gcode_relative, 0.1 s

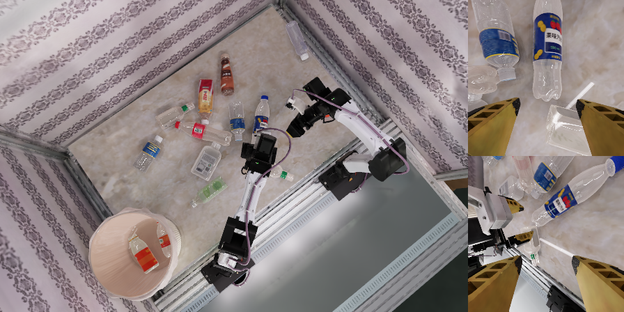R 253 -212 162, 13 57 -81, 25 -81 -52, 69. L 274 -71 83, 33 -31 -89, -72 -70 -2, 78. Camera 148 148 1368, 12 -9 -99, -61 -80 0

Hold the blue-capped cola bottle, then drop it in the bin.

T1 G91 G1 X0.0 Y0.0 Z0.0 A0.0 B0.0 C0.0 S69.8
T2 G91 G1 X2.4 Y-2.6 Z-11.0 A-0.1 B0.0 C0.0 S78.1
